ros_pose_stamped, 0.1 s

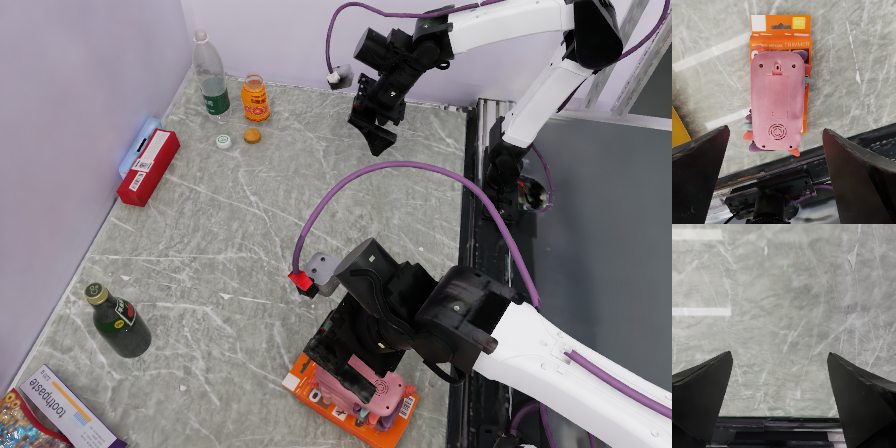R 271 -305 111, 43 0 -90, 1 -100 0, 85. L 227 198 197, 47 -18 -86, -36 -93 0, 85. Camera 216 461 850, 10 -58 -81, -98 -19 1
right_pose: {position: {x: 0.2709, y: -0.3049, z: 0.1110}, orientation: {x: 0.976, y: 0.004, z: 0.218, w: 0.001}}
right_gripper: {position: 0.0853}
left_pose: {position: {x: 0.2272, y: 0.1975, z: 0.1972}, orientation: {x: 0.949, y: -0.177, z: 0.255, w: 0.048}}
left_gripper: {position: 0.0853}

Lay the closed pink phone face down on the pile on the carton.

right_pose: {position: {x: 0.2710, y: -0.3049, z: 0.1111}, orientation: {x: 0.976, y: 0.004, z: 0.219, w: 0.001}}
right_gripper: {position: 0.0860}
left_pose: {position: {x: 0.2234, y: 0.1987, z: 0.2015}, orientation: {x: 0.950, y: -0.177, z: 0.252, w: 0.047}}
left_gripper: {position: 0.0856}
